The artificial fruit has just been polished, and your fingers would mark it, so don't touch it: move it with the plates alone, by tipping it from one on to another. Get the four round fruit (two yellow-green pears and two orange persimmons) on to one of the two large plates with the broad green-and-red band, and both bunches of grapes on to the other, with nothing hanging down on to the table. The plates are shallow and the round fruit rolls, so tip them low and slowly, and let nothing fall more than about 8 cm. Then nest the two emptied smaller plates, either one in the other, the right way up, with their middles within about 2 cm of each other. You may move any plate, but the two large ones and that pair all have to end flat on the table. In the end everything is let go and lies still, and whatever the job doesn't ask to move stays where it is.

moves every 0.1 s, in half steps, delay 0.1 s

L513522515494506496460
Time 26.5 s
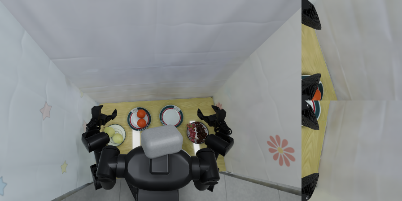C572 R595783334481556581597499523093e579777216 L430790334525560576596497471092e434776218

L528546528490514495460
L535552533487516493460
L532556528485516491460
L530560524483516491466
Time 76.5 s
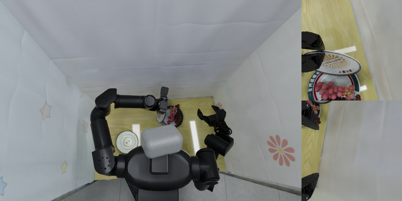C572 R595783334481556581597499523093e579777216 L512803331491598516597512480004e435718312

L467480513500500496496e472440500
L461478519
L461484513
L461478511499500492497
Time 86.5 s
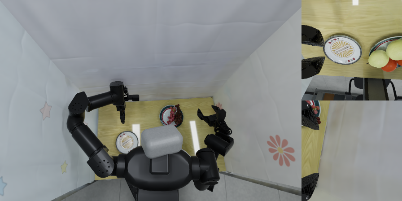C572 R595783334481556581597499523093e579777216 L453804306506573432505432427021e407711300

done
